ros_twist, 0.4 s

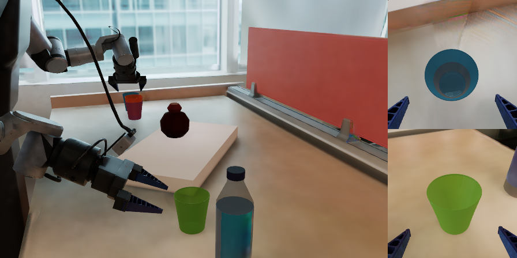R 345 -401 76, 88 -32 -35, -34 -94 0, 103. L 422 600 114, 18 69 -70, 97 -26 0, 103. Camera 195 -1119 467, 29 91 -31, 95 -30 -1

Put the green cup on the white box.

right_twist: {linear: {x: 0.040, y: -0.017, z: -0.016}, angular: {x: 0.00, y: 0.00, z: 0.00}}
right_gripper: {position: 0.103}
left_twist: {linear: {x: 0.000, y: 0.000, z: 0.000}, angular: {x: 0.00, y: 0.00, z: 0.00}}
left_gripper: {position: 0.103}
